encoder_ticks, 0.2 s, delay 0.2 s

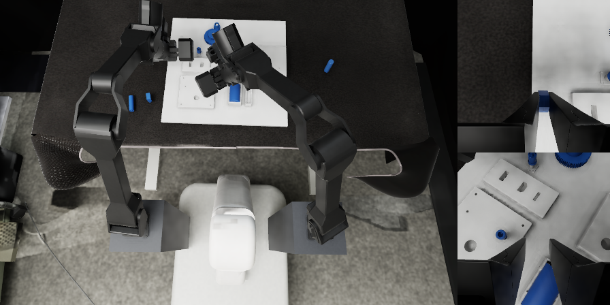R joints 32 115 86 -29 0 1, 427 19 75, 46 29 -84, 52 -85 -1, 23. L joints -6 120 90 -29 0 -6, 515 194 52, 51 -5 -86, -2 -100 5, 7. Camera -46 -7 838, 29 1 -96, 1 -100 0
2414,3355,3030,1722,2048,2059,23,1975,3416,3071,1721,2044,1979,7

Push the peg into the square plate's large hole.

2245,3280,2929,1749,2051,2063,30,1899,3415,3066,1710,2063,1892,1
